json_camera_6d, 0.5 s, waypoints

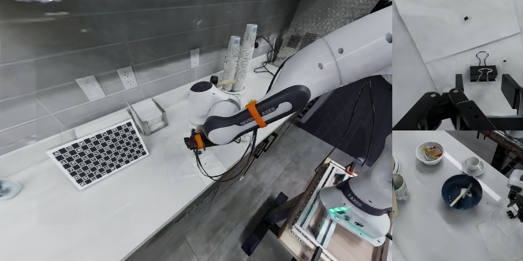R 15 92 673, 0 67 74, -98 16 -15, 48. Camera 601, 1 -67 -74
{"arm": {"position": [0.015, 0.092, 0.673], "rotation": [0.214, 0.726, -0.653, -0.977, 0.156, -0.147], "gripper": 0.048}}

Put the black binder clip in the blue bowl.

{"arm": {"position": [0.011, 0.108, 0.689], "rotation": [0.205, 0.723, -0.659, -0.979, 0.144, -0.147], "gripper": 0.048}}
